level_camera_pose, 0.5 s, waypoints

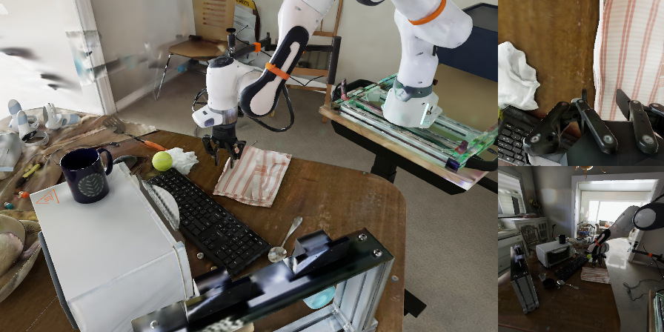R -72 752 1008, 0 100 0, 96 0 -28, 49. Camera 791, 1 60 80, 100 -1 0
R482688502500600500596500472049

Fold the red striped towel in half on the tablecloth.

R483655502500600500596500472089
